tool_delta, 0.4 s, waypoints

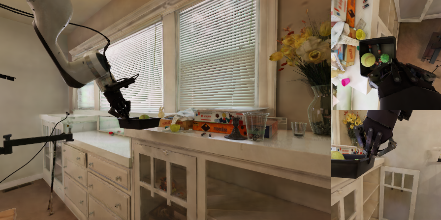R -186 76 786, 43 89 13, -53 37 -77, 9. Camera 152, 0 4 100, 100 1 0

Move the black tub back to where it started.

R667525525501500505491
